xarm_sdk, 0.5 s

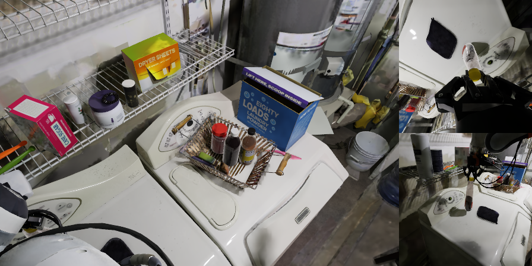R 614 129 264, 17 -12 -98, 72 69 4, 36. Camera 138 -9 908, 48 -45 -75, -68 -73 0
arm.set_servo_cartesian([613.7, 128.8, 264.2, 177.5, 11.9, 133.4])
arm.set_gripper_position(353)

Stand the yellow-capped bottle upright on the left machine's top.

arm.set_servo_cartesian([625.3, 133.5, 276.9, 177.7, 12.9, 131.3])
arm.set_gripper_position(0)
